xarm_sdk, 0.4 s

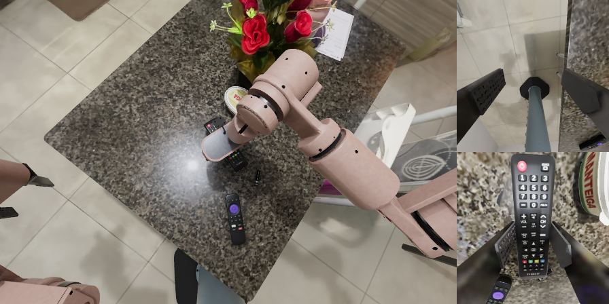R 533 -45 51, 16 1 -99, 47 -88 7, 45. L 434 412 94, 2 1 -100, 65 -76 1, 82. Camera 378 28 625, 22 -13 -97, -11 -99 11
right.set_servo_cartesian([532.5, -45.1, 51.1, 176.2, -8.3, 28.6])
right.set_gripper_position(469)
left.set_servo_cartesian([433.7, 411.9, 94.2, 179.6, -1.0, 40.3])
left.set_gripper_position(848)

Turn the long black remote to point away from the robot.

right.set_servo_cartesian([523.0, -43.6, 50.8, 176.4, -8.2, 6.9])
right.set_gripper_position(357)
left.set_servo_cartesian([432.0, 409.9, 93.2, 179.6, -1.0, 40.2])
